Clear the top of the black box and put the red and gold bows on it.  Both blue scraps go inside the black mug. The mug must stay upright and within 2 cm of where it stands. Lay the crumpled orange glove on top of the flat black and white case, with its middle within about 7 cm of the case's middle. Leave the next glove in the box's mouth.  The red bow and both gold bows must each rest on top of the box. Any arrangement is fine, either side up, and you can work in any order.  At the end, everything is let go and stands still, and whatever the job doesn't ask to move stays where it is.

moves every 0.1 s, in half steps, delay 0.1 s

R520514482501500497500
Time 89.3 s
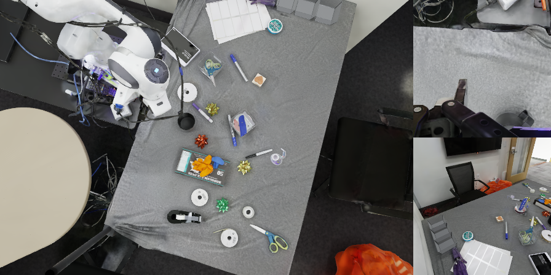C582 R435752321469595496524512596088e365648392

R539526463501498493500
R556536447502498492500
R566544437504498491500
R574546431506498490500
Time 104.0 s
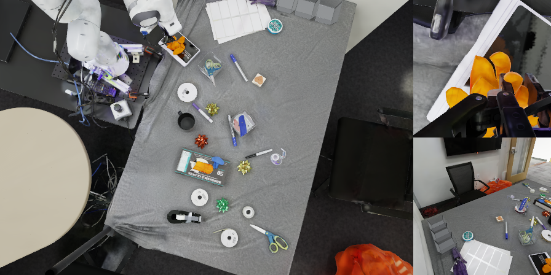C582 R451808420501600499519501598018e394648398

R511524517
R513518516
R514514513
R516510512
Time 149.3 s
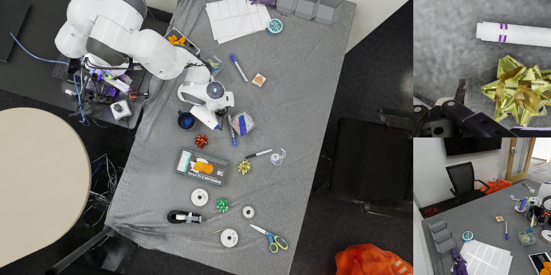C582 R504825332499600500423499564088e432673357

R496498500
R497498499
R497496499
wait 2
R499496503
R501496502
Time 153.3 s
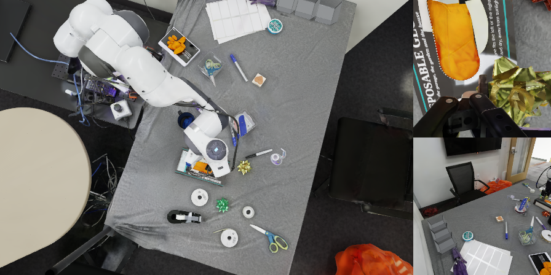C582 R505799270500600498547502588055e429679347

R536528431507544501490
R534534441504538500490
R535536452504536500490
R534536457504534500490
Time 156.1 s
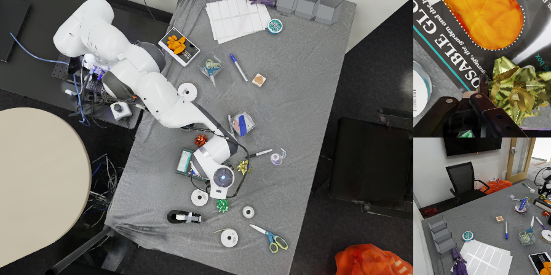C582 R510810250500600500582500558055e437703337

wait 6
R499500503502500499533
R499498503502500499533
R501498502502500499533
R502498504502500499524
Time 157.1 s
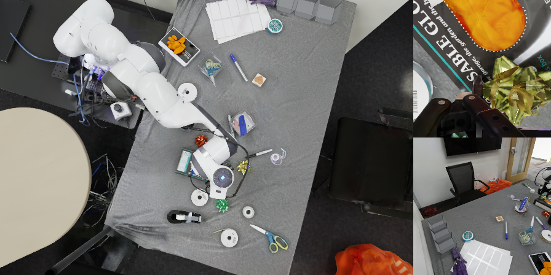C582 R510810250500600500582500558069e437703337

R502496504500498500515
R501496502500498500505
hold
hold
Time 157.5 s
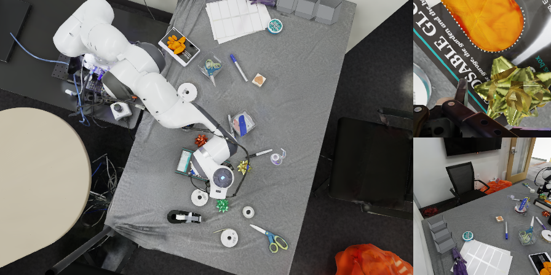C582 R510810251500600501582500558088e437703336

hold
hold
hold
hold
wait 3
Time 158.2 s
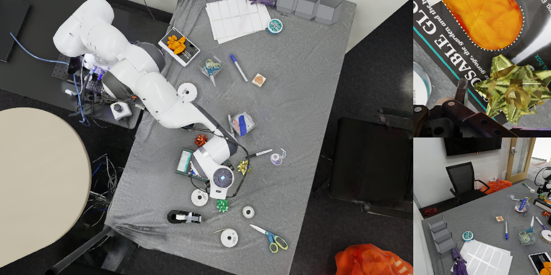C582 R510810251500600500582499558088e437703337

hold
R501466502499500498500
R504428503
R533408519494500492500
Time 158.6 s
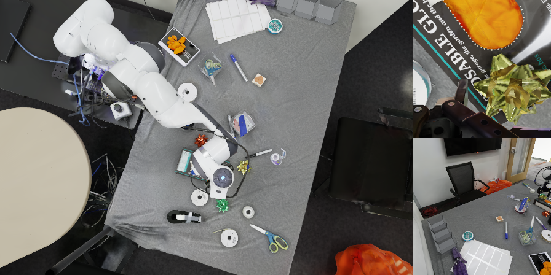C582 R511809251501600500581499558088e437701337

R563402537489500488500
R580428552488502486500
R587460556486504487500
R579488546487506489500
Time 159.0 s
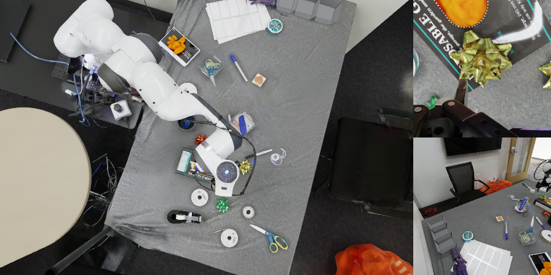C582 R519795255506600497580497560088e436695341

R559504530490506490500
R547508516491506491500
R538506507491508491500
R537504505492508493500
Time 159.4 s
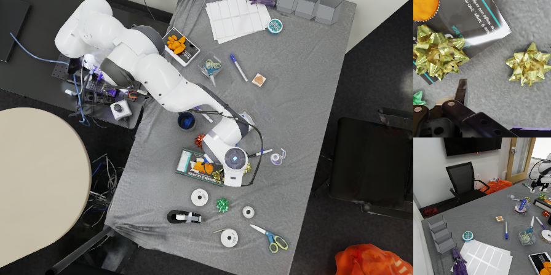C582 R528793261510599494579496561088e439693345

R536504503492508493500
R534504504492508493500
R533506503492508493500
R530506502493506495500
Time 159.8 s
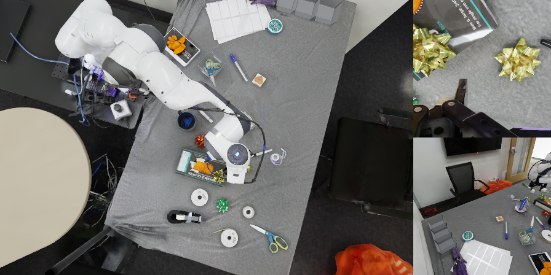C582 R532793263512599493579495560088e440693346

R528508501493506495500
R527508499493506495500
R523508497493508495500
R519508492494508497500
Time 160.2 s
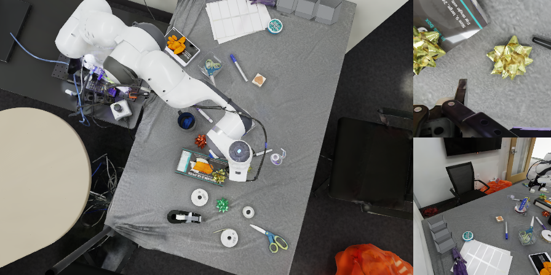C582 R534793265513599492579495561088e440693347

R516510491494508497500
R513510491494506497500
R512510489494506497500
R512510489494506497500
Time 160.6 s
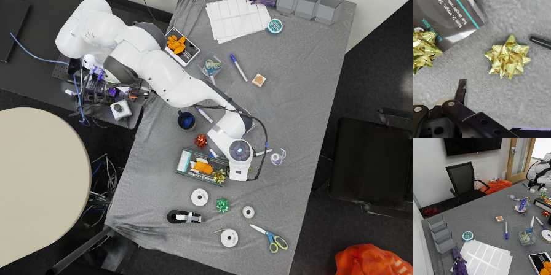C582 R535793265514599491580494560088e440693347

R511510492495506498500
R508508494
R503506494
R501500493
